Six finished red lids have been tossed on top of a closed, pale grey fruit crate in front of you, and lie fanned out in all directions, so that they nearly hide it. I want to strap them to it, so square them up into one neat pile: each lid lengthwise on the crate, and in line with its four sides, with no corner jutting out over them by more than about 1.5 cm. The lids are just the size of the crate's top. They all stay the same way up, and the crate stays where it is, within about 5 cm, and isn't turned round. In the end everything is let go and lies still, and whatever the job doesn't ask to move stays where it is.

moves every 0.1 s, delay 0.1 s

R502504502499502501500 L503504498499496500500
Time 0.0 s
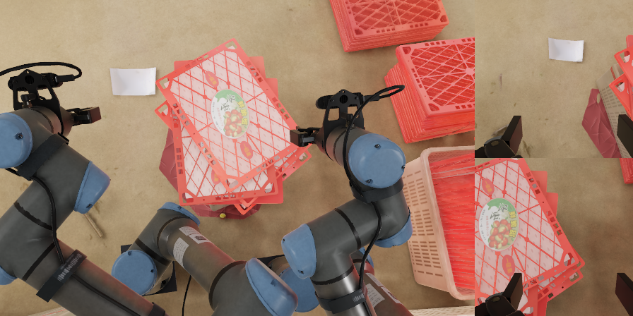C576 R560700320495589546599499513087 L420700325493588546599500516087

R503508503497505501500 L506508496497492500500
R507519507494512501488 L513519492495483499488
R510526510492517500488 L518526489493476498488
R514536515490524500475 L526537485490467496476
R516542517488527501486 L530541483489462495487
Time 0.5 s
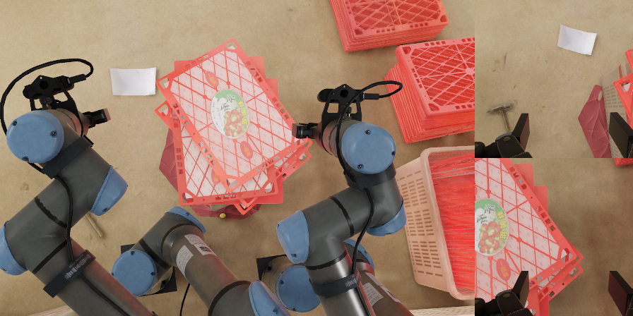C576 R563709324502592538600500494075 L426709321484592535590500544075

R516547518487530503475 L533546482489459493475
R517547519487530504486 L533546483490459492487
R516547520488530505475 L533547483491459489475
R516547521488529506485 L533548484493459489487
R515548521489529508475 L533549483495458488475
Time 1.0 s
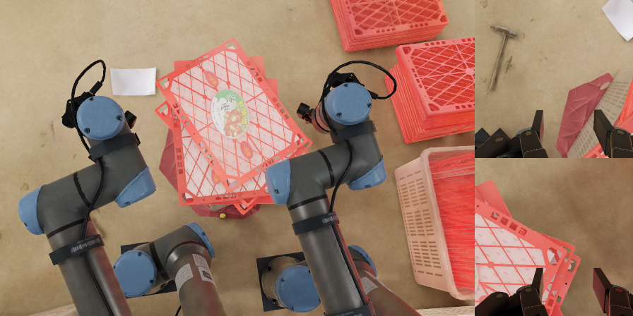C576 R570730333509598515586500449041 L442730314484598508545500590038

R515547521490529508483 L533549484496459488487
R516548521491530509475 L533549484498459486475
R516548521492530510486 L533549484499459486487
R515544519493527510479 L528544486501463488479
R513539516495523509490 L524538488501468490491
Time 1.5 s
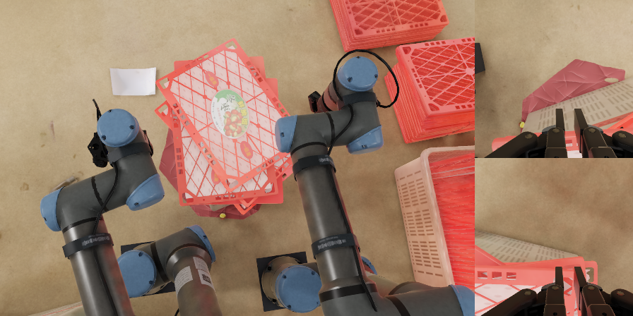C576 R577752342498600499554500416012 L457752307503600500481500598012

R509527512496515506488 L516526492502478494489
R506519508498511504500 L512518494501485495500
R503508504499505502500 L505508498501493498500
R502503502 L502504499500497499500
R500501500
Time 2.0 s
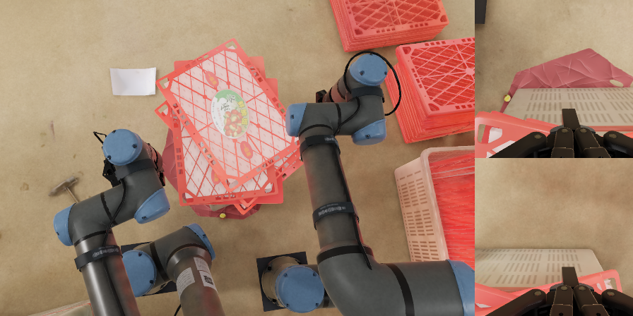C576 R580760345491600496540500408000 L462760304509600504460500592000

hold
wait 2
R500506500499500502500 L501506499501500498500
R499512499498500504500 L501512498502500495500
R498527498496500509500 L504527496504500491500
R496538497495500512500 L507537495505500488500
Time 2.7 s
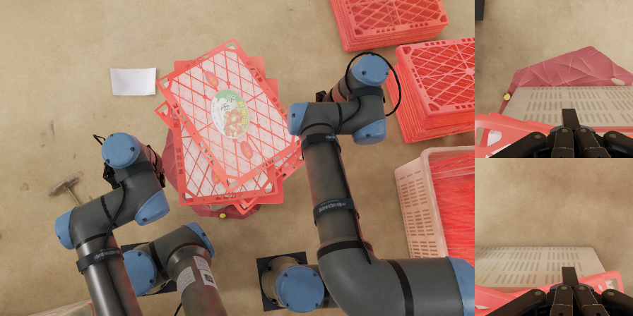C576 R579764345486599494540500408000 L462764304514599506460501592000

R495548497495500511500 L511547495505500490500
R494550496497500507500 L513549496504500493500
R495541496499500503500 L512540498502500497500
R496530496 L510529499
R493512492 L513512498
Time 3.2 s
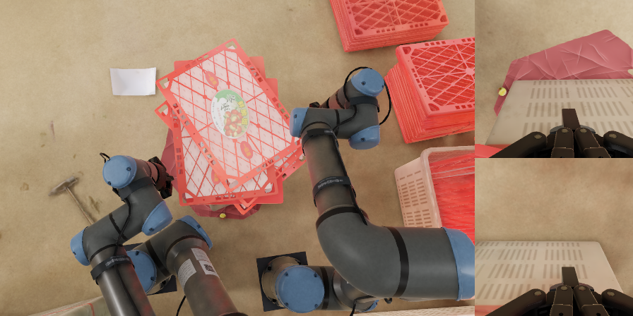C576 R577783344476596490540500408000 L467783302524596511460500592000

R488504487 L518504495
R484497484 L522497495
R484496484 L522497495
R485496484 L522497495
R485496483 L521497494
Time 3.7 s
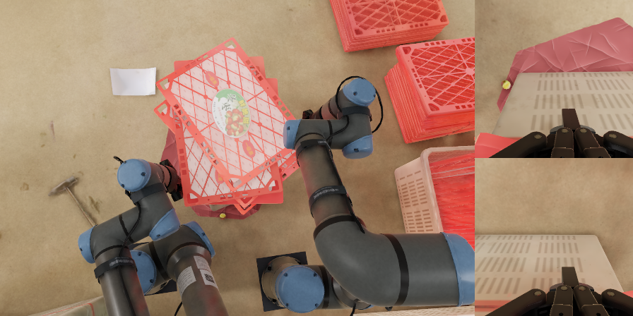C576 R571784337476596489540500408000 L476783300524596511460500592000

R485496484 L521497494
R484496484500500499500 L521497495499500501500
R486496486501500497500 L518497496499500503500
R487497487502500496500 L516496497498500504500
R490497490503499494500 L512496498498500505500
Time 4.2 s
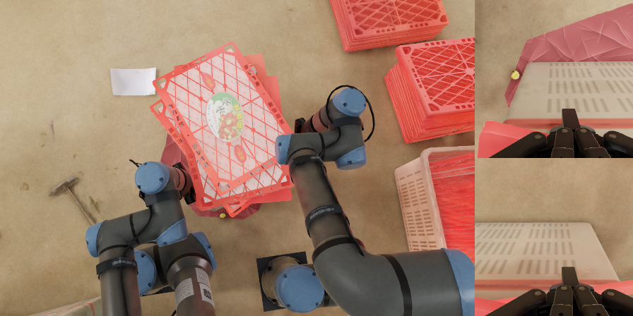C576 R565782330479597491540500408000 L485782298521597509460500592000

R492497492503499493500 L511496498497500506500
R495496495503500492500 L507496499498500508500
R496496496503500493500 L505496499498500508500
R497497497502500495500 L504496500498500506500
R497497498502500496500 L504496501498500504500
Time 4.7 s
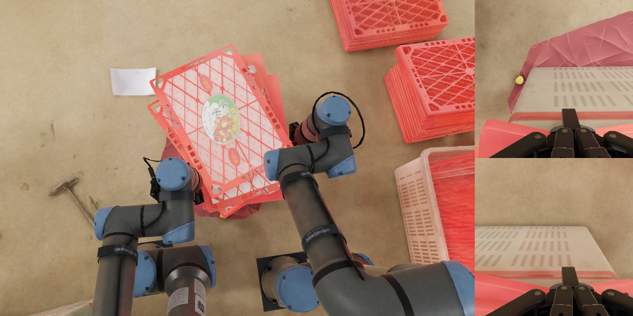C576 R563781328490599495540500408000 L488781297510599505460500592000

R499497500 L501497500
R501497501 L498497500
R504497515 L486496507
R507496529 L474496514
R508498551499500501500 L458498530501500498500
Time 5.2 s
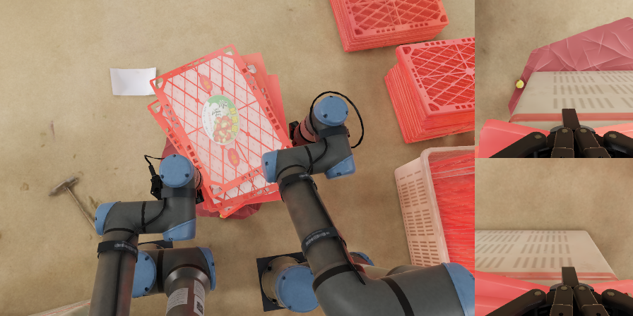C576 R564780332491600496540500408000 L484780298509600504460500592000

R507501563499500503500 L451500540501500497500
R503504574498500506500 L447503552502500494500
R499506574497500507500 L449505556503500493500
R490507573496500507500 L455506562504500492500
R484507571497500507500 L461507565503500493500
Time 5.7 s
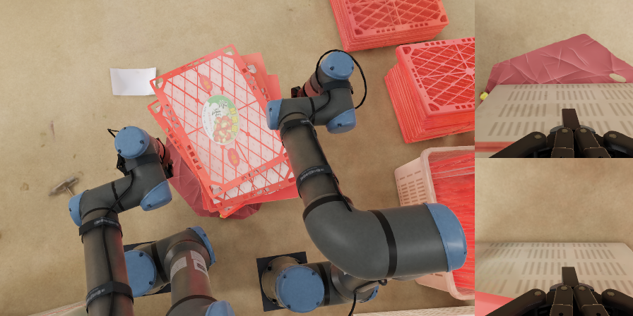C576 R564781363483598492540499408000 L461781320517598507460500592000

R480507564498500506500 L468507564502500494500
R481508558498500505500 L472508560502500495500
R485507541498500503500 L480505544502499497500
R488505529 L486504531502499498500
R494502512 L493501514
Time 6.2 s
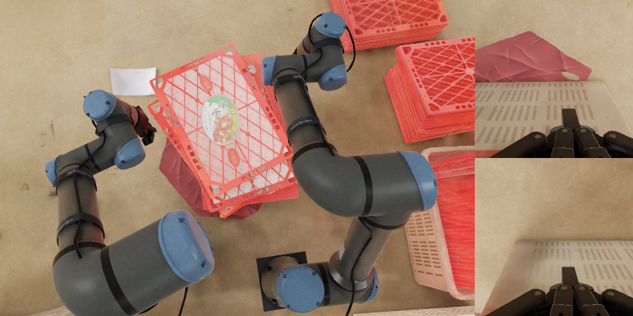C576 R556784386476597489540499408000 L450784343524597510460500592000

R497501505 L497500506
L499499501
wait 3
R492498501500500501500 L504499506
R484497502 L509498512
R478497503 L514497516
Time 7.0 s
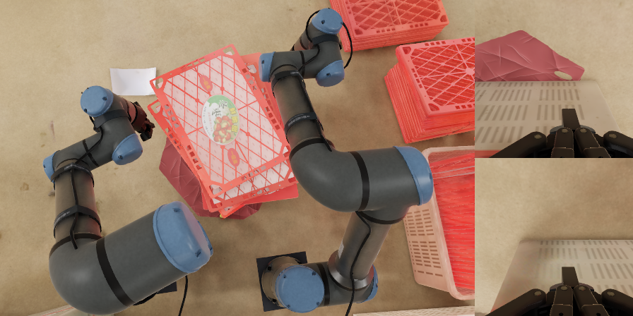C576 R553784388476596489540499408000 L450784347524596511460500591000

R478497504 L514497516
R478497504 L514497516
R478497503 L514498516
R479497503501499499500 L514498516499501500500
R479497503 L515498516499501501500
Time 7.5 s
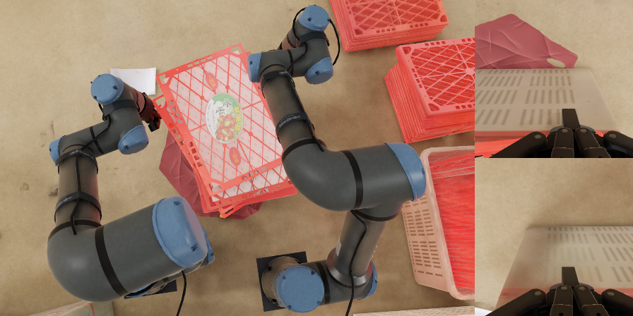C576 R543783389476596489540499408000 L456783354524596511460500592000

R480496503502500497500 L513497514498500502500
R482495503502500497500 L512497512498500504500
R486496502503500494500 L509497510498500506500
R489496501503500494500 L509498508498501507500
R492495501503500493500 L506498505497500507500
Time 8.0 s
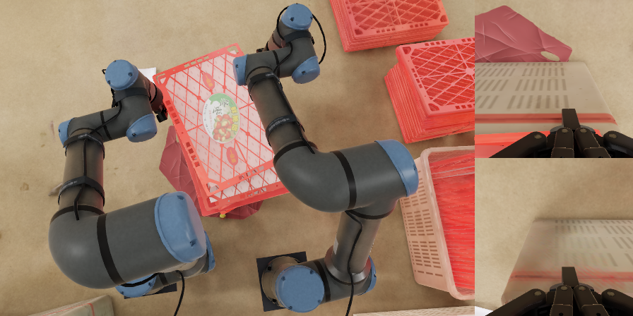C576 R536782390483598492540500408000 L460782359517598508460500592000

R494495501503500493500 L505498504497500507500
R496496501503500494500 L503497502497500506500
R496496500502500495500 L504497502498500505500
R500496501 L500498500
R503496502 L498499499
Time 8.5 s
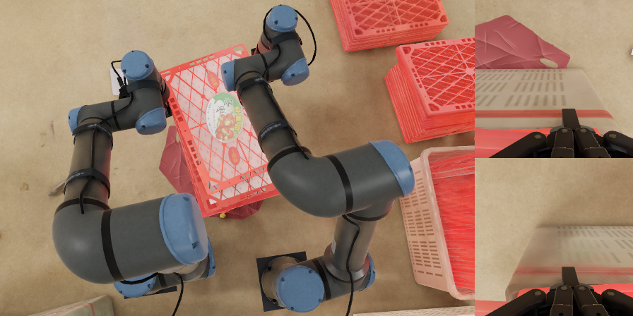C576 R535781390491600495540499408000 L461781360509600504460500591000

R512495495 L495498486
R523496488 L493497474
R533497469 L500497455
R535497457 L507499445
R535498444 L515500435
